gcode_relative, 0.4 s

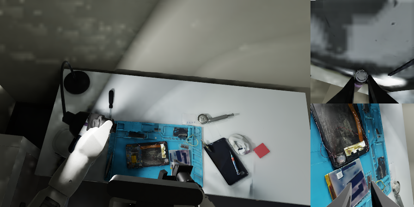R 369 -79 88, 70 35 -62, 70 -16 70, 25. L 531 343 20, 24 52 -82, -97 3 -26, 18. Camera 70 -1 1326, 42 3 -91, 10 -99 2

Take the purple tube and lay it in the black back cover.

T1 G91 G1 X28.6 Y-0.5 Z15.6 A10.5 B10.2 C0.5 S27.9
T2 G91 G1 X-3.0 Y-39.9 Z21.6 A0.4 B-2.5 C-4.1 S4.1
